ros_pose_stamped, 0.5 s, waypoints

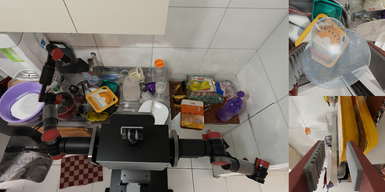R 212 -526 87, 85 52 -1, -1 1 -100, 24. L 504 354 388, 9 -39 -92, -13 -92 37, 58. Camera -166 -41 1321, 48 0 -88, 2 -100 1
right_pose: {position: {x: 0.2116, y: -0.5260, z: 0.0866}, orientation: {x: -0.617, y: 0.351, z: -0.342, w: 0.616}}
right_gripper: {position: 0.0241}
left_pose: {position: {x: 0.5039, y: 0.3536, z: 0.3875}, orientation: {x: 0.978, y: -0.055, z: 0.055, w: 0.194}}
left_gripper: {position: 0.0585}

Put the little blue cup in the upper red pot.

right_pose: {position: {x: 0.2119, y: -0.5260, z: 0.0863}, orientation: {x: -0.617, y: 0.351, z: -0.341, w: 0.616}}
right_gripper: {position: 0.0242}
left_pose: {position: {x: 0.3492, y: 0.5476, z: 0.3752}, orientation: {x: 0.974, y: -0.195, z: -0.055, w: 0.101}}
left_gripper: {position: 0.0541}
